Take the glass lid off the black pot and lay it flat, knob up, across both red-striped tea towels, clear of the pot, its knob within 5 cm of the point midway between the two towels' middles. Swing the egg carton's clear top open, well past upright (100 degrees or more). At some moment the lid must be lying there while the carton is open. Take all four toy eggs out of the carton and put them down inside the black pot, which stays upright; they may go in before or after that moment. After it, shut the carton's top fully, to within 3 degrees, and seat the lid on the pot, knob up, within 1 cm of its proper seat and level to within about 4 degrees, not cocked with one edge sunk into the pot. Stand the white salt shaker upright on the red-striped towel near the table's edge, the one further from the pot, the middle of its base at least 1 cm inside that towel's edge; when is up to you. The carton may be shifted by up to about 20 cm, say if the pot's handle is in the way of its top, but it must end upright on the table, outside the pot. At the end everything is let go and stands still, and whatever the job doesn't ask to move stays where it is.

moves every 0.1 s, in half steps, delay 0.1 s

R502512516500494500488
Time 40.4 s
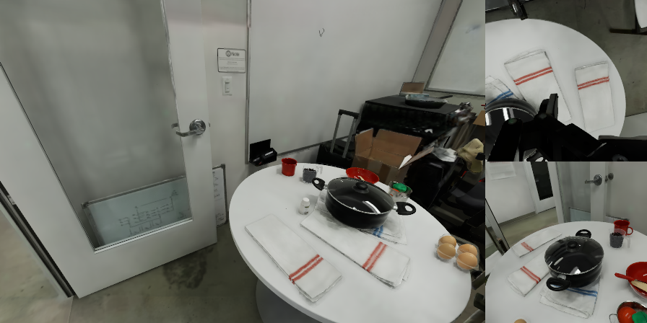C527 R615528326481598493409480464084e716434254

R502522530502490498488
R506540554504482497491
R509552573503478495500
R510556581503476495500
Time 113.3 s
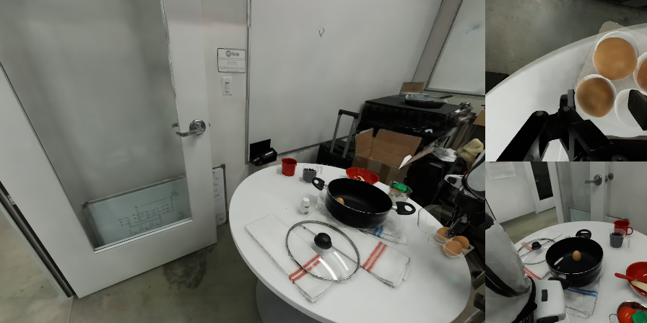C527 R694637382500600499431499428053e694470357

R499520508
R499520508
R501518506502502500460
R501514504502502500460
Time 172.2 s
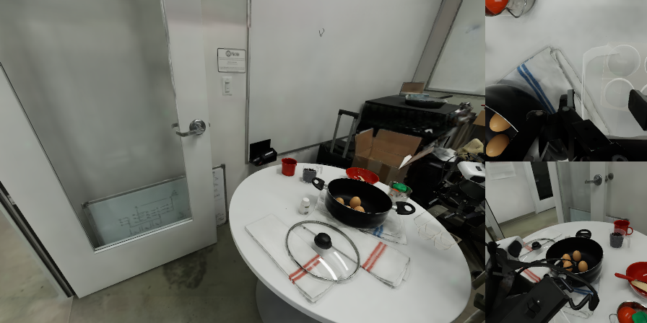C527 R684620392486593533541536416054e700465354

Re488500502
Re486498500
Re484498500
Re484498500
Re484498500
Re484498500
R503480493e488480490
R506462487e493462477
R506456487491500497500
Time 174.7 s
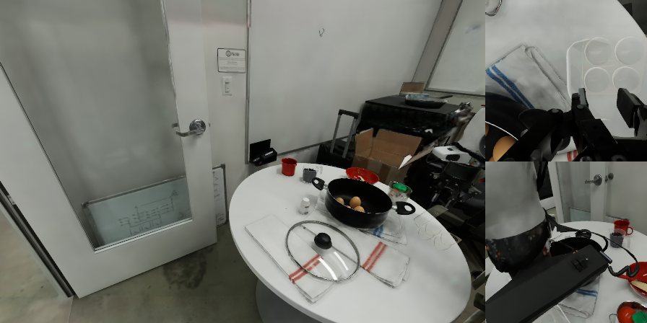C527 R683613392499600500541500409033e696450343

R504496499
R502498498
hold
hold
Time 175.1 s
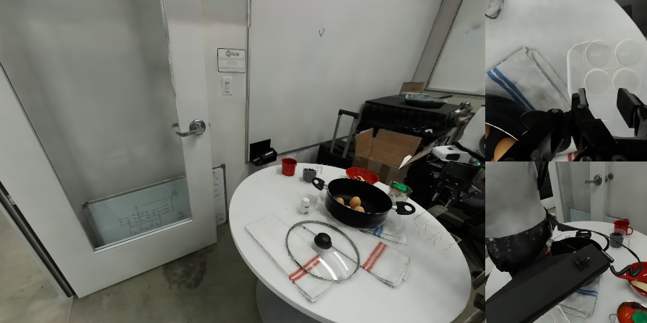C527 R684612392500600500541500409033e695450342

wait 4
R497500507500498500500
R490502518500496500500
R490502518
R492502517
R494504513
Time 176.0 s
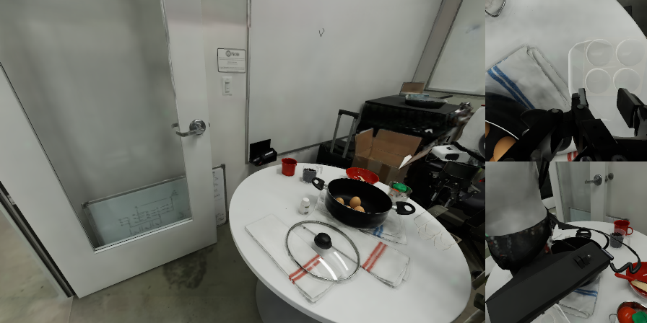C527 R683612393500600500543500410033e695450342

R496504511
R497512509
R497518509
R497526509
R497532509
R497532509
R498526510
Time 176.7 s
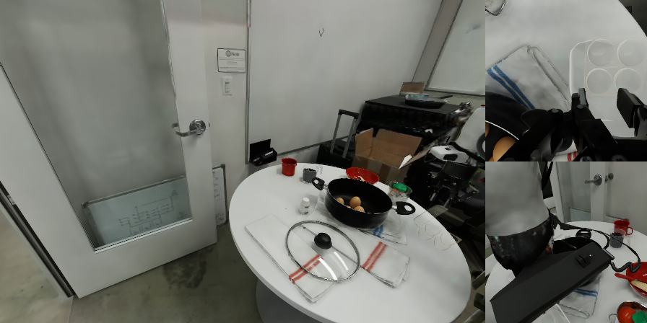C527 R683613393500600500543500410033e695451343

R502524502
R507522493
R510522484
R511524478
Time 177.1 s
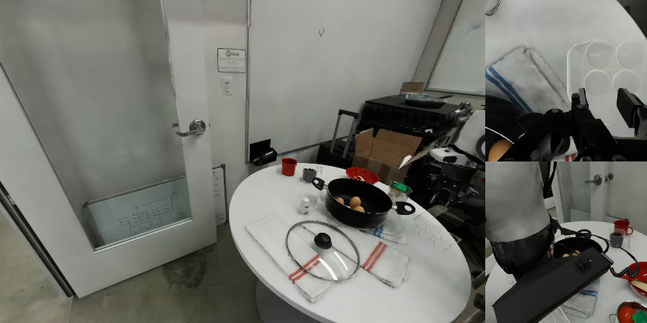C527 R684615392501600499543499410033e695452344

R512526470
R513530466
R514536461
R516542459
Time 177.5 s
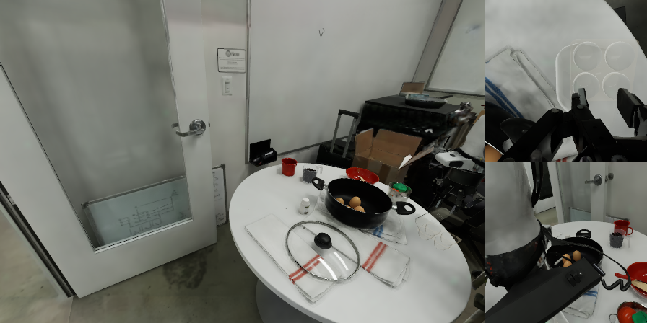C527 R686617388501600499543498410033e695452345

R518548457
R518550457
R512540470
R508540474
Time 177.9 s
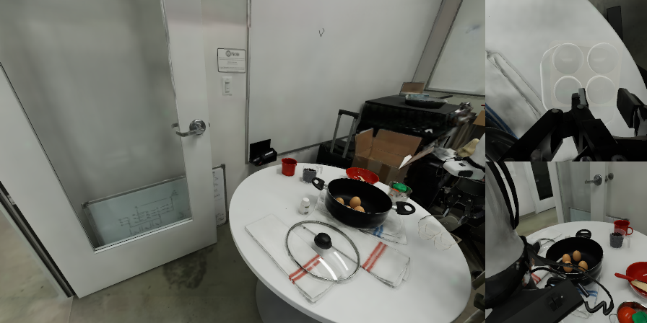C527 R689622381501600498543498409033e694455347

R507538481
R508538483
R506532487
R504530489
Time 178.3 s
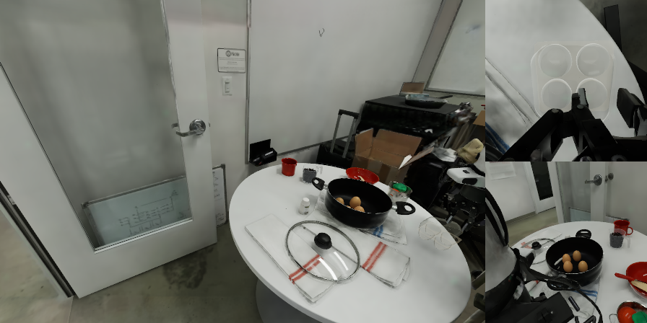C527 R691626377501600498542498409033e694459350

R503528493
R503528495
R503528495
R502530500
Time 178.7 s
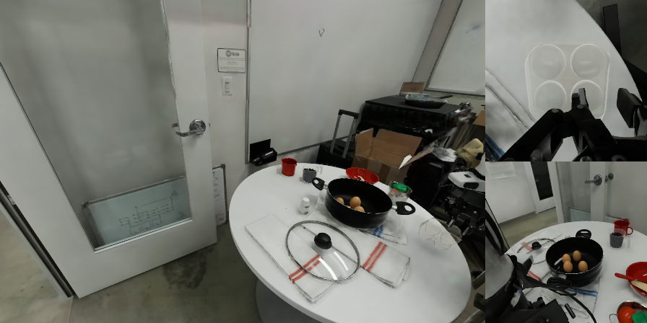C527 R691629375500600498542498409033e694461352

R502530502
R501528506
R501524508
R501520510
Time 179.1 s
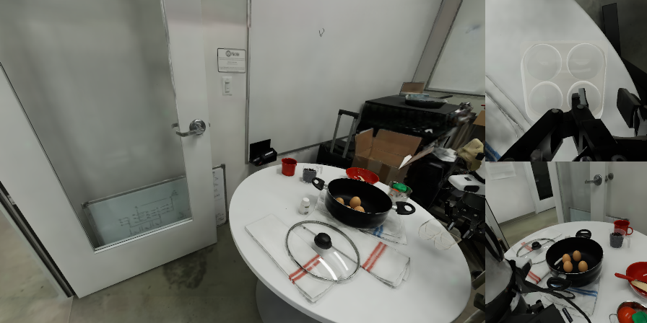C527 R691630374500600498542498409033e693463353

R501518510
R501516510
R501514506
R503512504
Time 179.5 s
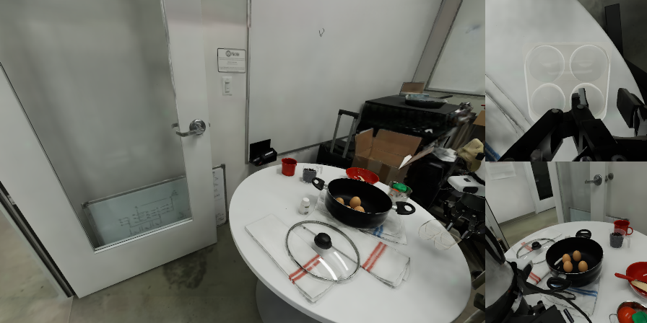C527 R691631375500600500542500409033e693464354

R502508502
R502510500
R502508500
R502490500500502500500
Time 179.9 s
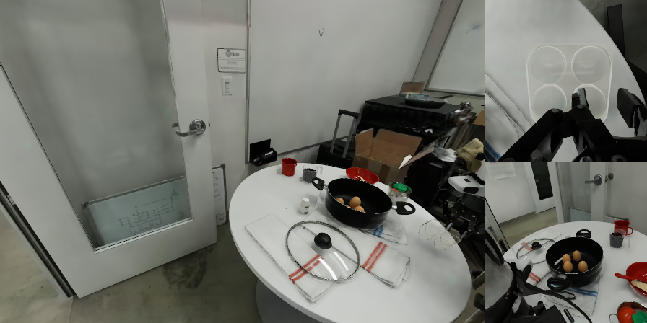C527 R691632376500600501543501410033e693464353

R502470500498506500500
R498442502498508500500
R497416505498512500500
R475388512498518500539
R452368517496524501539
R426388507496524501536
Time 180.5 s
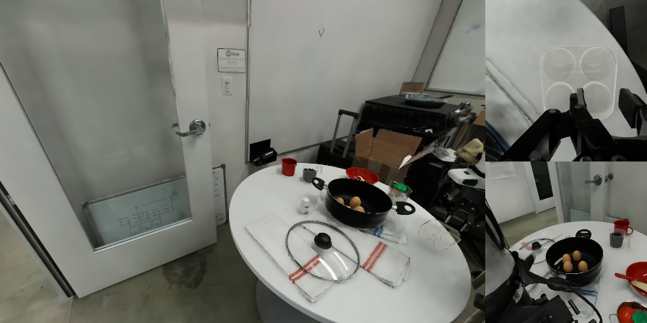C527 R690625380500600502540502408041e693459350

R410416493496522501527
R406446478496522499517
R400474468494520499508
R400488468494520499500
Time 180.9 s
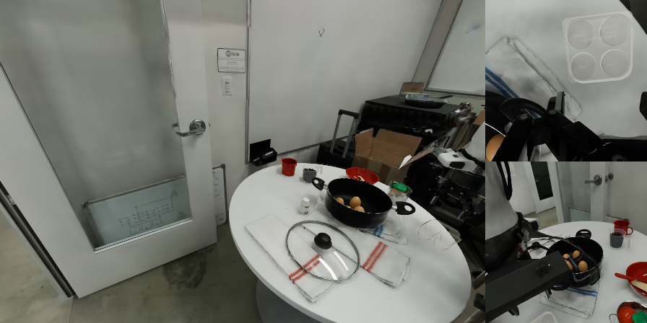C527 R677614383500600503532503405072e688450342

R403492472494520499500
R434492477496516499500
R433496484496516499500
R429498486496516499500
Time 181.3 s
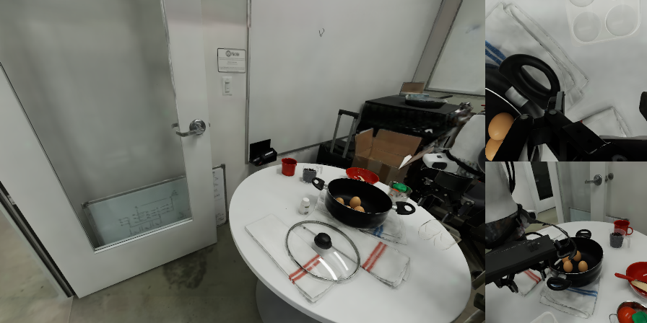C527 R663614379500600502526502404072e678449340

R417502488496518499500
R436502489496514499500
R430506488494516499500
R426506489494516499500
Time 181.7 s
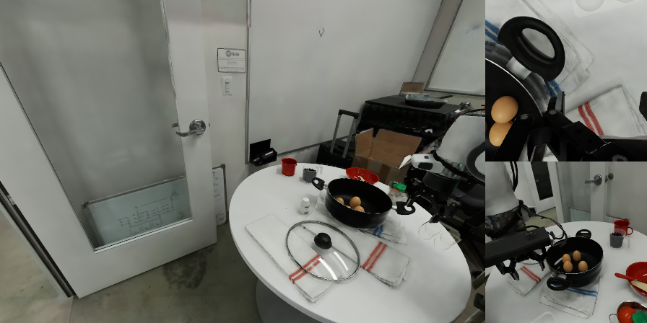C527 R651615378500600502521502402072e671450339

R413508489496518499500
R431506488496516501500
R427506487496516499500
R425508487494516499500
